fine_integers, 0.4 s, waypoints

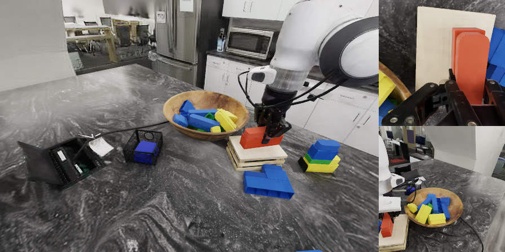R 448 27 108, 0 1 -100, -72 69 1, 29. Camera 427 496 428, 43 -69 -58, -83 -56 4
44782,2653,10834,-12300,28895,226,2879

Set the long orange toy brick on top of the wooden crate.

45587,942,10043,-12576,28787,-52,2
